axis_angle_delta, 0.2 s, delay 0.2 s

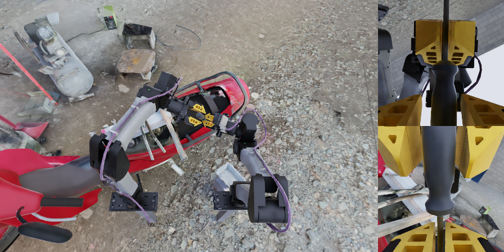R 272 -83 855, 40 92 0, 80 -35 48, 5. L 249 -62 906, -21 -91 -36, 81 -37 45, 31. Camera -190 -12 1544, 53 -1 -85, -1 -100 0

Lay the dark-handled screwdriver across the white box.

right position: 0.0 0.1 0.0; rotation: 0.07 -0.52 0.85 0.2; gripper: 0.0
left position: 0.0 0.1 0.3; rotation: -0.11 -0.97 0.23 1.5; gripper: 0.0
